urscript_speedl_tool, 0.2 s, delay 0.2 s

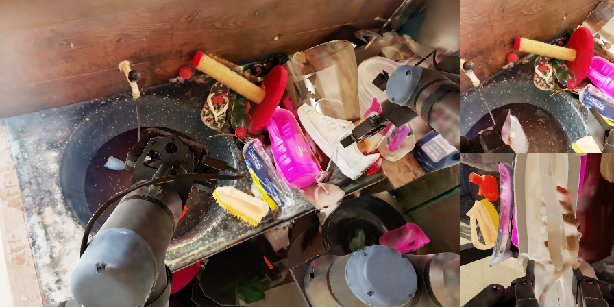R 452 650 423, -53 81 -25, 70 58 41, 34. L 26 516 281, 22 56 80, 96 0 -27, 77. Camera 982, 18 86 47, 98 -21 0

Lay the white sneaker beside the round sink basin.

speedl(in_tool([-0.017, -0.029, -0.033, -0.38, 0.11, 0.12]), a=5) # right
rq_move(255) # right
speedl(in_tool([0.000, 0.000, 0.000, 0.00, 0.00, 0.00]), a=5) # left
rq_move(29) # left
